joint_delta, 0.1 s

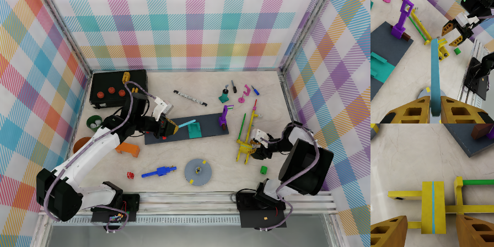R joints -28 85 42 -56 -45 -102, 222 -290 67, 23 67 -71, 94 -34 -1, 45. L joints -30 70 59 -30 42 -4, 234 44 242, 14 -85 -50, -76 -42 50, 8. Camera -163 1 960, 50 1 -87, -1 -100 -1

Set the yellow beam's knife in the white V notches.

R514502488536497524501 L500500500500500500492
